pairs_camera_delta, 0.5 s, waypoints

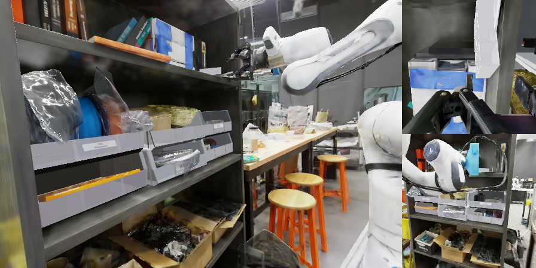R 113 -267 777, -79 4 61, 10 99 7, 54. Camera 624, -5 -99 -11

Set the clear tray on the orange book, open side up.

position x=-29 y=-2 z=+43 rotation rx=+0.4 ry=+0.4 rz=-0.6
